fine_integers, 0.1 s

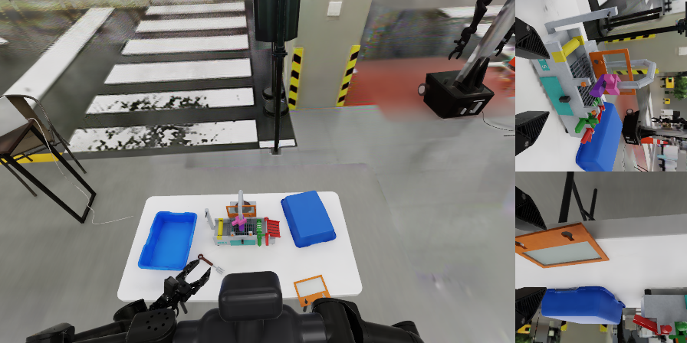R 146 -266 60, 90 -7 -43, 43 -3 90, 62. L 307 203 210, 78 -55 -31, -58 -81 -2, 59. Camera -77 -35 1304, 64 -1 -77, -5 -100 -2
14621,-26570,6005,15686,14590,9188,6234,30664,20276,21042,21827,-7236,15950,5874

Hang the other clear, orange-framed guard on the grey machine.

14592,-26555,4639,14630,13658,10089,5138,30670,20264,21061,21823,-7247,15958,5912
